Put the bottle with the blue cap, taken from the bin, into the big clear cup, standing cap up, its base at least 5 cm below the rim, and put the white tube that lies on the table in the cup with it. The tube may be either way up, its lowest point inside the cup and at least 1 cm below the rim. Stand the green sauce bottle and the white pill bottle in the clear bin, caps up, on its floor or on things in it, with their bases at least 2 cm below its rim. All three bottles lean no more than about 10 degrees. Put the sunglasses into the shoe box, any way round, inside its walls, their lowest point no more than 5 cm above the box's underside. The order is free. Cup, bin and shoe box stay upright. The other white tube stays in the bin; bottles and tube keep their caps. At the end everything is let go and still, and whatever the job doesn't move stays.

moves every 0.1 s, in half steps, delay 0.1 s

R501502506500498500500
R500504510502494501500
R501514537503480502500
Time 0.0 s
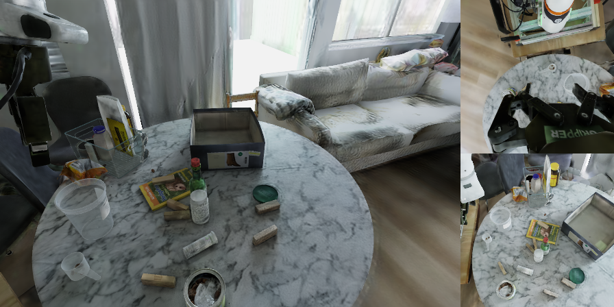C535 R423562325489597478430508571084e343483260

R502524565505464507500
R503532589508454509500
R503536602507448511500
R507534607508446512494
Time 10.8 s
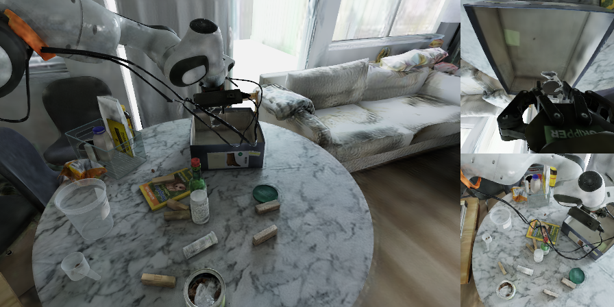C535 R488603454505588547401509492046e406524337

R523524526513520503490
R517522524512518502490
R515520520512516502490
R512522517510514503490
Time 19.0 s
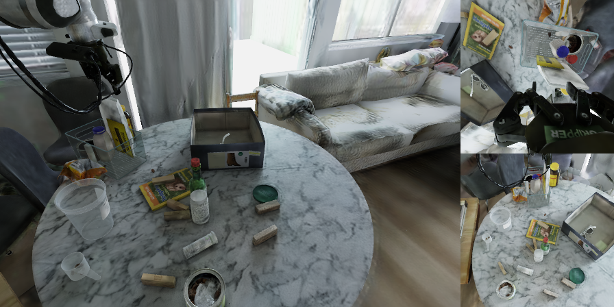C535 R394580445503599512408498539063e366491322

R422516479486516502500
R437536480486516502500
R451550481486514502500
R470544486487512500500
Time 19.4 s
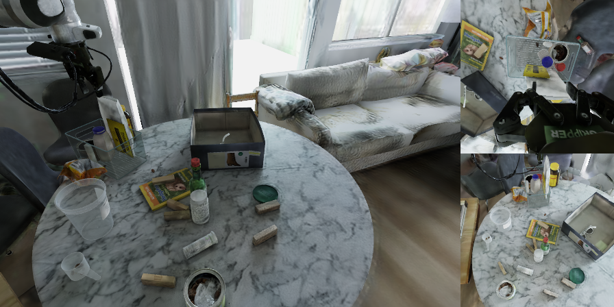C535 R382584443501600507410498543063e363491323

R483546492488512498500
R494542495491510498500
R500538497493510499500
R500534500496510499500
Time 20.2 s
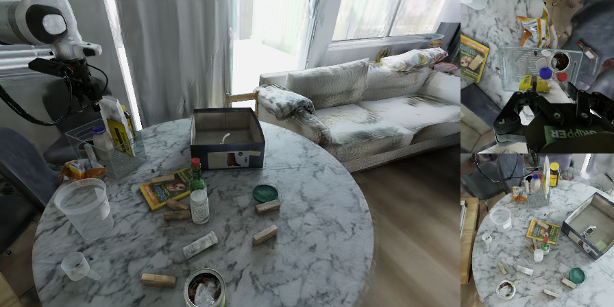C535 R379595441500600500411500546063e363494327

R499520507500508500500
R499518507500508500500
R499512507500508500500
R499506504500508500500
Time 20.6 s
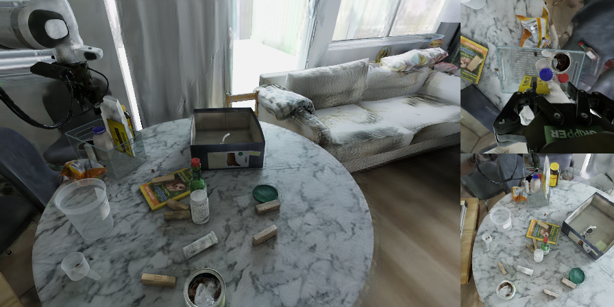C535 R379598441500600500411500546063e363494328

R499502504500508500500
R501500506500508500500
R501500506500508500500
R501500506
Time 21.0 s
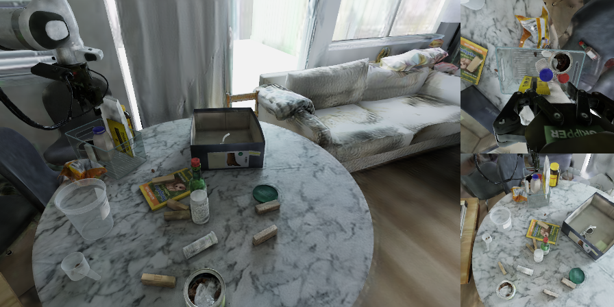C535 R379598441500600500412500548063e363494328

R501500506
R501500506
R501498506
R501498506
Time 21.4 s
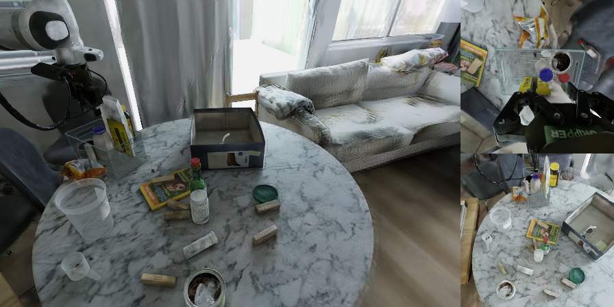C535 R379598442500600500413500550063e363494328

R499498504
hold
hold
hold
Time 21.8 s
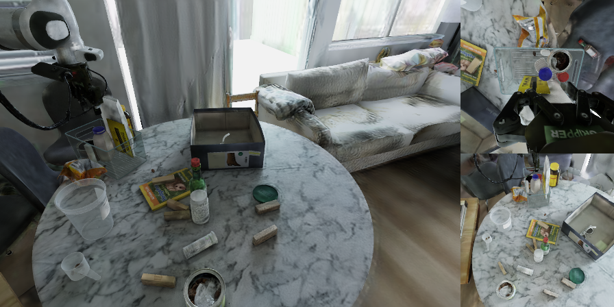C535 R378598442500600500413500550063e363495328

hold
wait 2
R502518494
R502536491
R503564490
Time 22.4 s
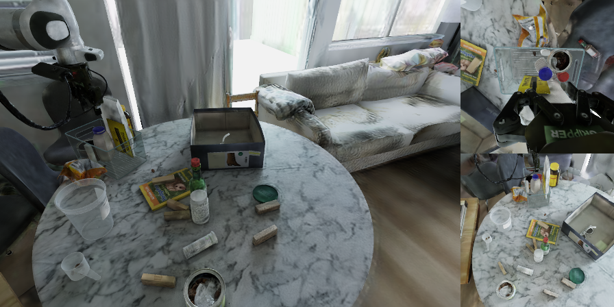C535 R379599442500600500413501550063e362495329

R503586490500502500500
R503598490
R502588491
R502574494
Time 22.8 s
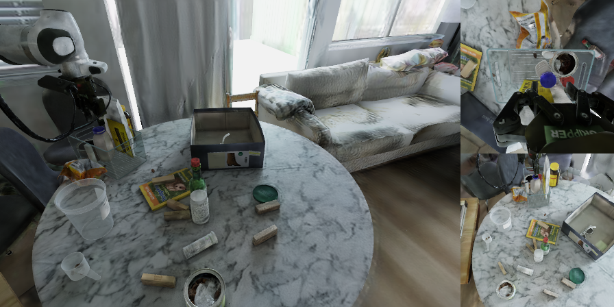C535 R379612441501600498414501551063e362498332

R501544496
R501522496
R499506494
R499498494
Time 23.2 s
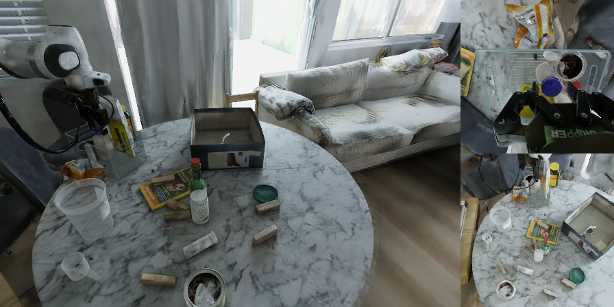C535 R379617441501600498414502551063e362500335

R499498494503502502460
R499498494503502502460
R501498493503500502460
R500498490502500501460
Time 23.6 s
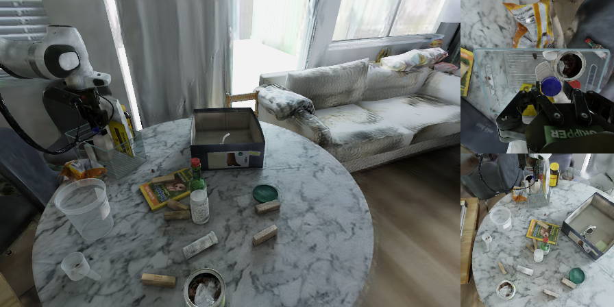C535 R379618442501600499414501551041e362500335

R497496490502500501460
R496496492502500501460
R497496495500498500460
R497496498
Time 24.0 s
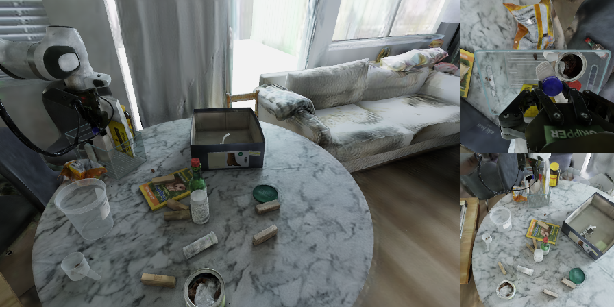C535 R379618440500600500414500552040e363499334

hold
hold
R503498502
R503456502
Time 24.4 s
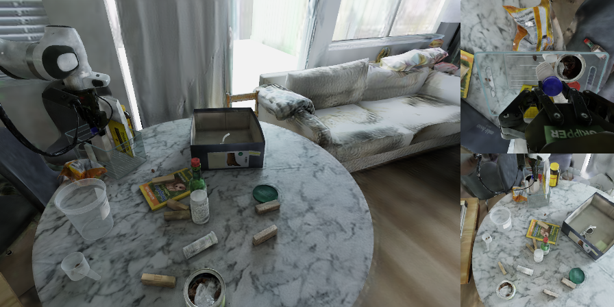C535 R379617440500600500414500551040e363498333

R503414502
R504372498
R504346495
R508340483498490499490
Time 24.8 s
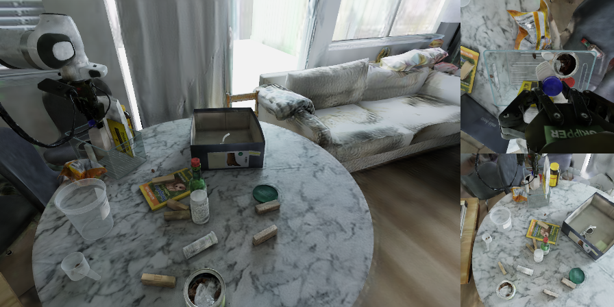C535 R379604441500600501414499551040e363495328

R513346474497480498490
R520362449496468499490
R526376431496462499490
R530406417496464499490
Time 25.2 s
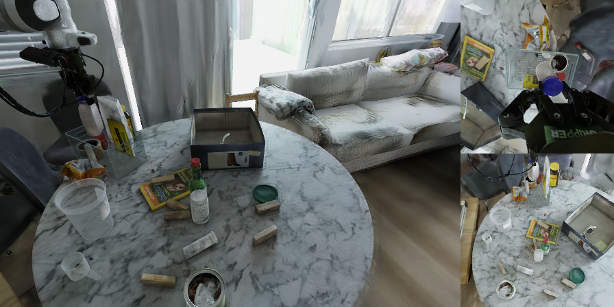C535 R380581436499600501409499541040e364489318

R532434408497466498490
R530456401497468498490
R528478397497470498490
R526490393496470499490
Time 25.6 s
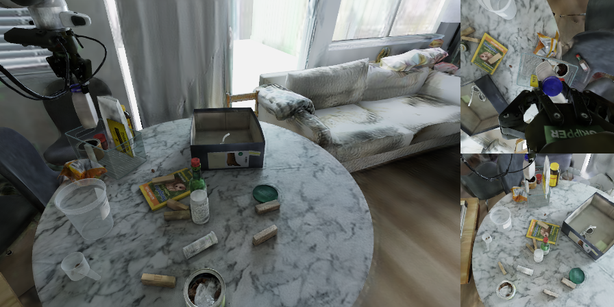C535 R385571424500600501404499526040e364484306

R527496392496470499490
R530502391498470499490
R533506394498470499490
R534508396501470498490
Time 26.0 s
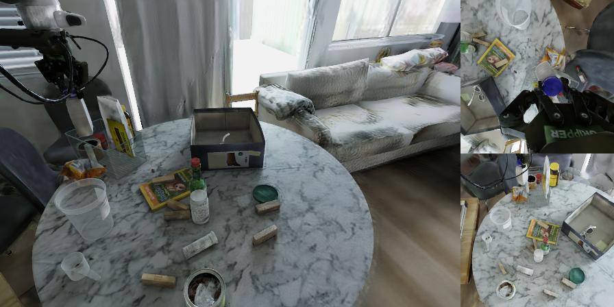C535 R389571409500600499401500513040e364480294

R534510399503470500490
R536512401503470500490
R534512402503472500490
R536512403504472498490
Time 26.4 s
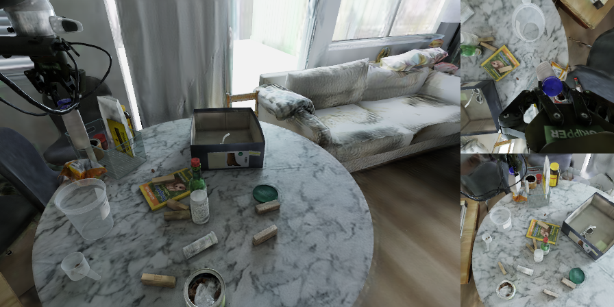C535 R393573394500600498400500499040e364479281

R535510405504472498490
R535510405506470499490
R535508405504470501490
R535508408504472501490
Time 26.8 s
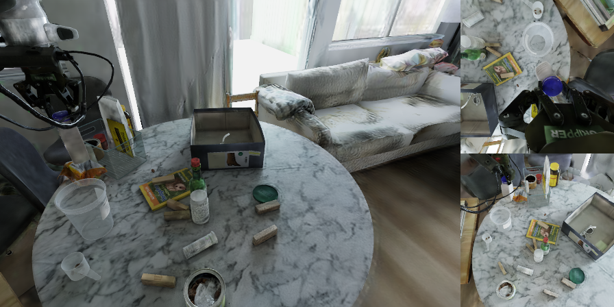C535 R397575380500600498401500486040e363480269

R532508415504474501490
R525504436504478501490
R522504446504482501490
R520502455503484500490
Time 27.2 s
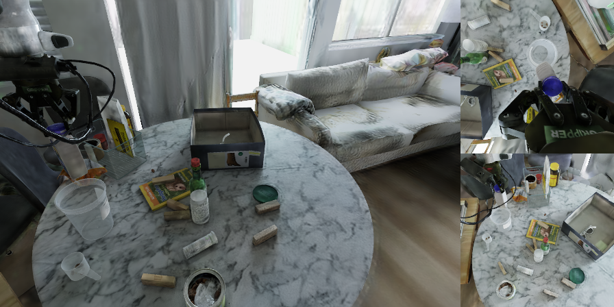C535 R400577368500600499403499475040e362482258

R521502461503486500490
R522500466503488500490
R520498472503490500490
R519498477502490501490
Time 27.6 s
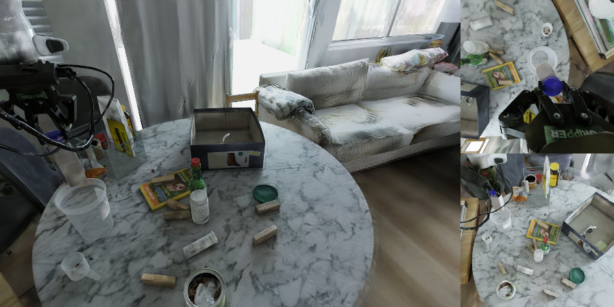C535 R402577363500600500405500470040e362484252

R518498481500492500490
R519498482500492500490
R519496482500492500490
R518496484500492500490
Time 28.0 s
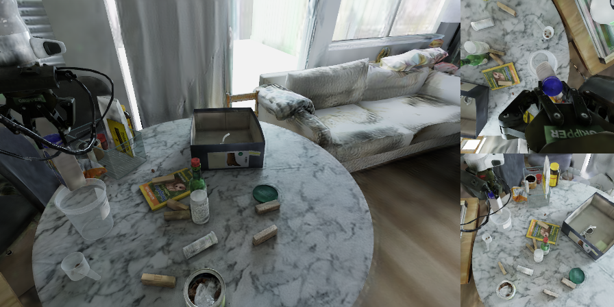C535 R403578360501600500406501467040e361485249

R517494488
R515494491
R514494496
R512494497
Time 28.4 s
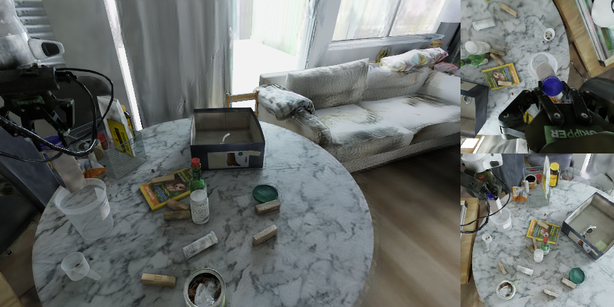C535 R403578359501600501406501465040e361486248

R514494498
R514494498
R513494500
R509494502
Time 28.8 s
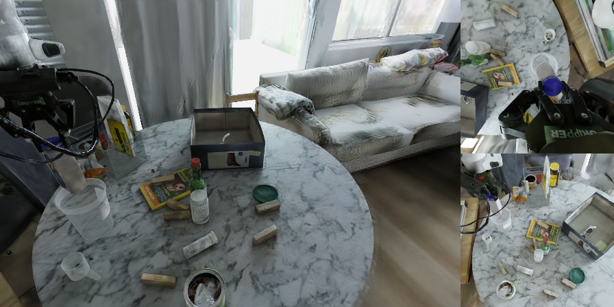C535 R404578358501600501407501464040e361486248

R505494504
R502494504
R499498504
R499500504
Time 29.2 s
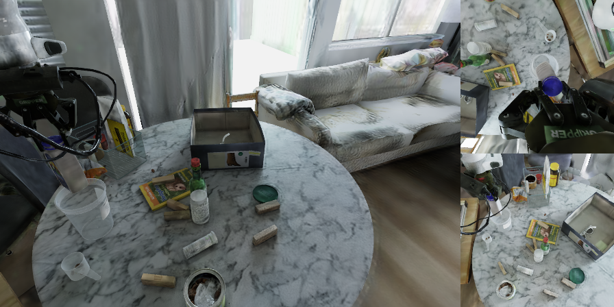C535 R405577358501600501407501464040e361486248

R496502505
R498502503
R499502504
R500502503
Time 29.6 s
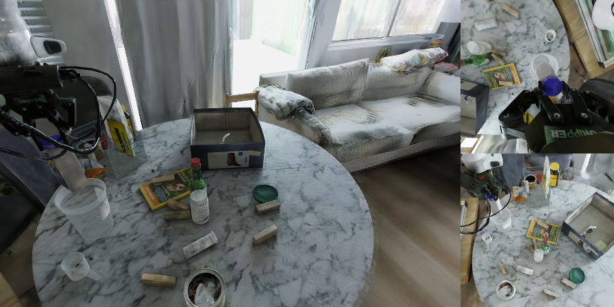C535 R404577358500600500407501464040e361486248

hold
hold
hold
hold
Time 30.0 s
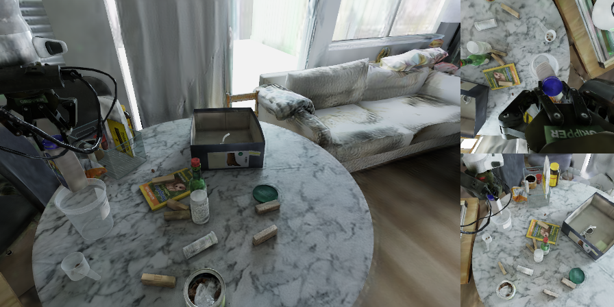C535 R405577358500600500407500464040e362485249

hold
R499510502
R500518503
R501548506
R501576506503502502490
R501600506
R498612503
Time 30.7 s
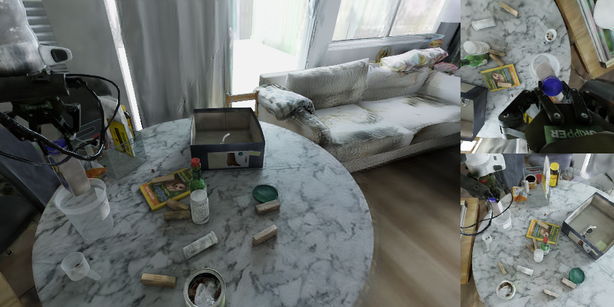C535 R405584359499600500406499465040e363484252

R497612500
R496608502504498501490
R499578502
R498570503
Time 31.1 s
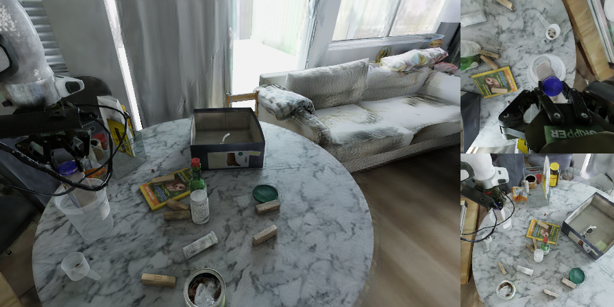C535 R405599359498600499406498465040e365482258

R498562503
R495560503
R494556501
R494550501
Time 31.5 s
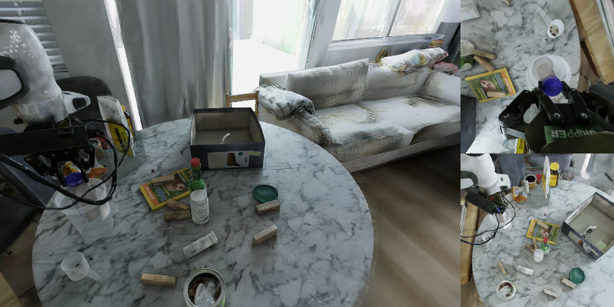C535 R405607359498600500406498465040e366481264

R496542502
R496530502
R494526501
R494524501
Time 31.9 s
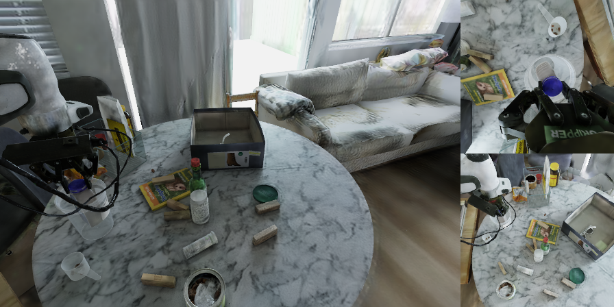C535 R405611360499600499406499465040e367480268

R492526501
R492528501
R492526501
R492520501
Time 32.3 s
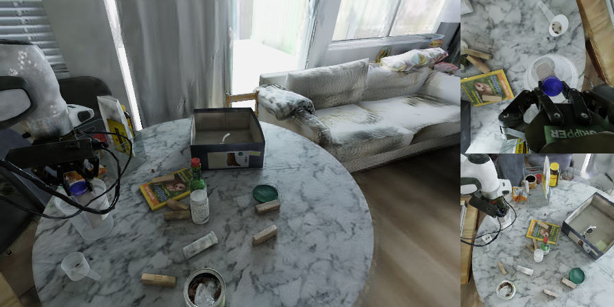C535 R405614360499600499406499465040e367480270

R493514499
R493510499
R493506499
R493506499
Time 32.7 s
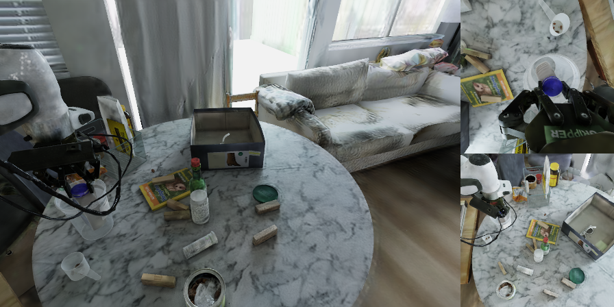C535 R404615360499600500407499464040e368480272

R494504498
R496500499
hold
hold
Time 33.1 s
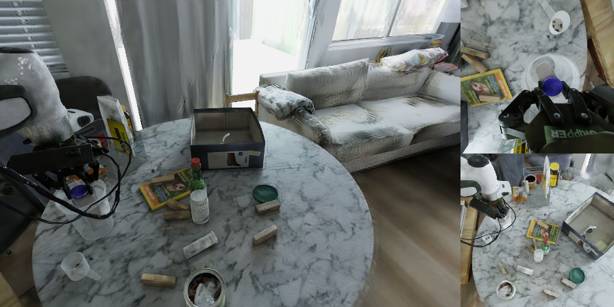C535 R404616360499600501407499464040e368480271

R501496498
R501496498
R501496498
hold
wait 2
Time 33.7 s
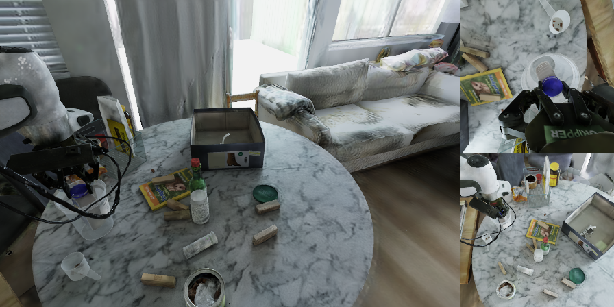C535 R404615360498600502407499464040e368480271

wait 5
R500506500
R500510500
R500510500
R502508501
R502508504498500499516
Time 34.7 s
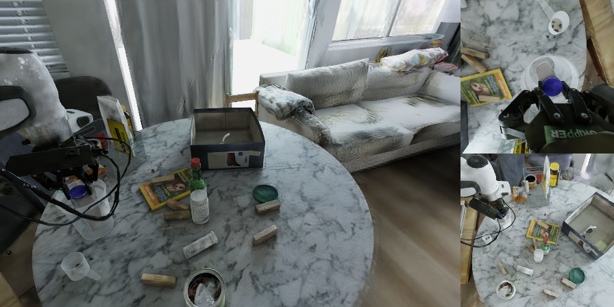C535 R403616359498600501407499464040e368480271

R502506504498500499516
R502506504498500499516
R502506504498500499510
R502506504
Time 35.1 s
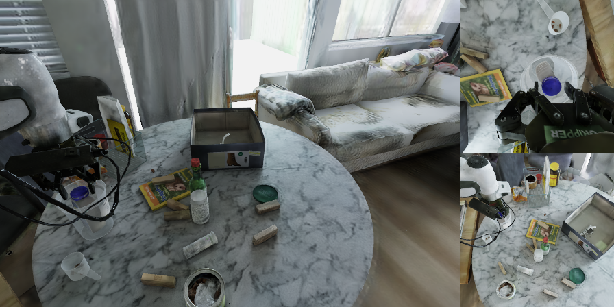C535 R403616359498600501407499464057e368480271

R502506504
R502506504
R503504505
R502502504
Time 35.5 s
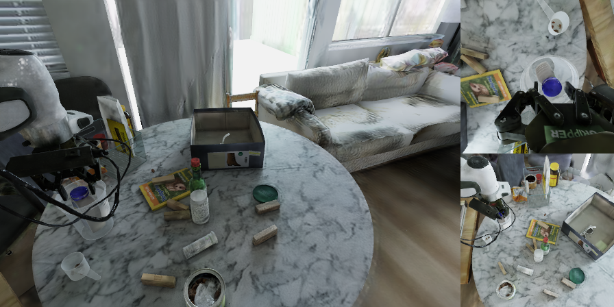C535 R403617359498600501407499464057e368480272

R502500504
R502498504
R500498503
R499486502
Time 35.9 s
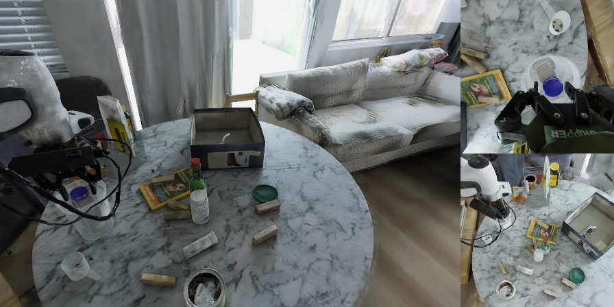C535 R404617360499600501407499464057e368480272

R500474500
R514436501504502501500
R527398498508504503500
R554402497509506505505
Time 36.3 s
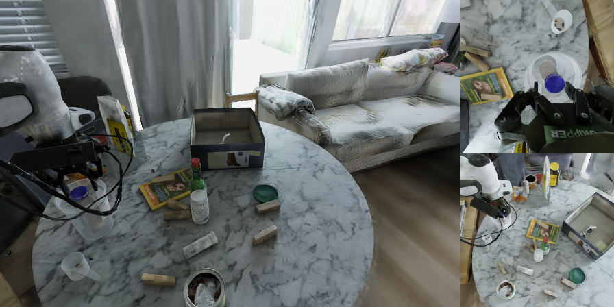C535 R406612362499600502407500464057e367480270

R573418494512504504505
R584446490511504506506
R589474491509504507500
R592488494507504508500
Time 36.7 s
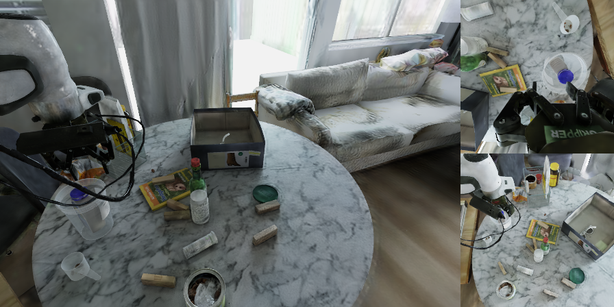C535 R417602363499600509406502467062e368481266

R595496499507502508500
R600500503506502505506
R603504508506502505506
R602504512509504505500
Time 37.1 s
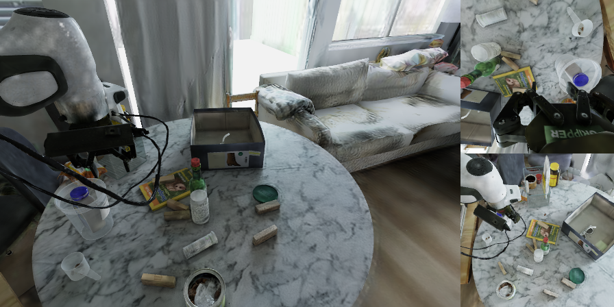C535 R431600363496599513405501470068e370480270

R603504515509502505500
R603504515508502503500
R603504515508502503500
R604504516509502502500
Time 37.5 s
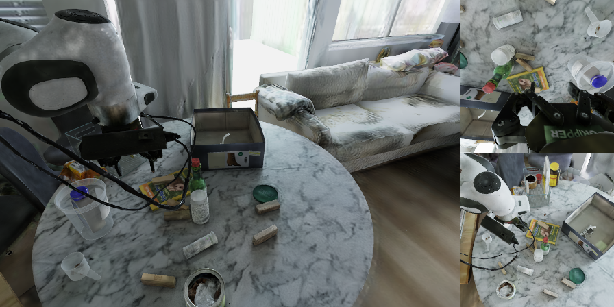C535 R446600365495598519404500472068e374480279

R606504515509502502500
R607504513506502502500
R607504511506502502500
R602504510505502504500
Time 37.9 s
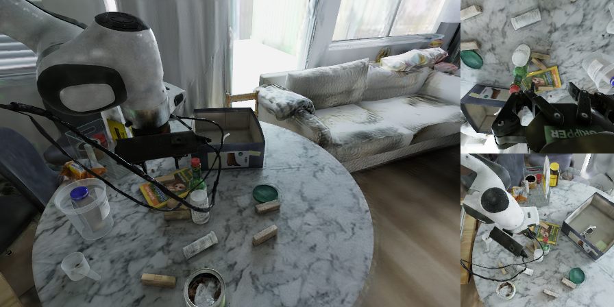C535 R461600367495597525403501475068e377482291

R592504509
R576504504502500504500
R558518500
R541526497502500504500
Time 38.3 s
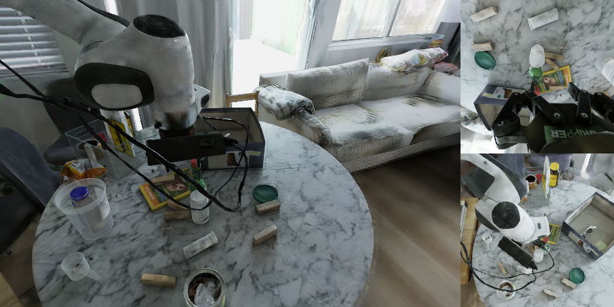C535 R472601369495596527403502476068e379485303

R529530495
R521528496
R514522498503498505500
R511516499505498504500
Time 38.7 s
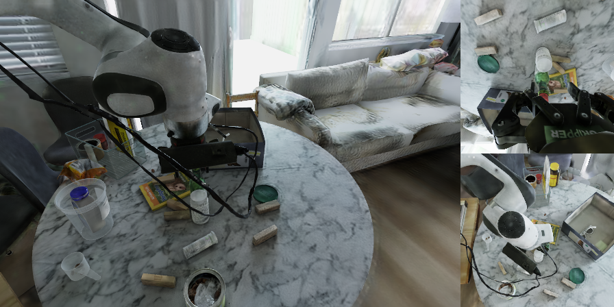C535 R476606369495596527403501477068e381488310

R511512499505498504500
R510510497505500504500
R511510499505500504500
R508506499505500504500
